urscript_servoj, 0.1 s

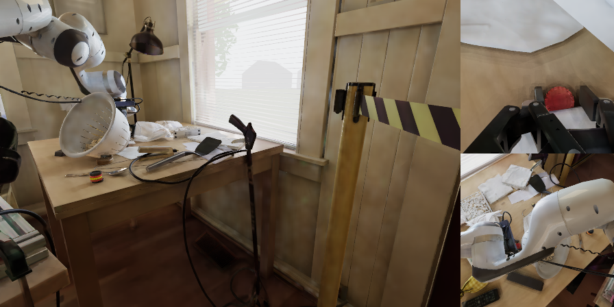R joints 21 74 27 -51 -38 87 -11, 559 317 13, -28 -45 -85, -85 53 -1, 46. Camera -25 -707 283, 78 56 -28, 58 -81 0
servoj([0.3663, 1.2830, 0.4774, -0.8850, -0.6585, 1.5226, -0.1859])
rq_move(124)

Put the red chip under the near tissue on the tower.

servoj([0.3639, 1.2827, 0.4783, -0.8839, -0.6568, 1.5220, -0.1872])
rq_move(134)
